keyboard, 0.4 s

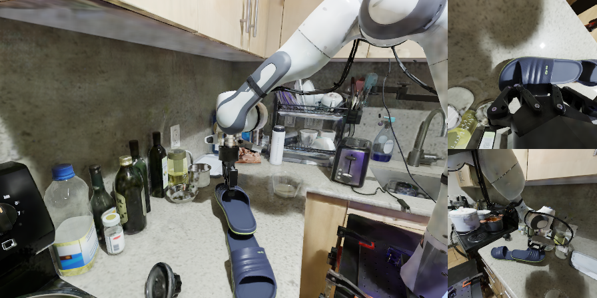R 32 398 698, 5 99 -15, 19 -16 -97, 57. Camera 490, 1 32 95, 100 -3 0

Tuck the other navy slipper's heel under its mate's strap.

> d5 f8 s33 i1 e1 x40
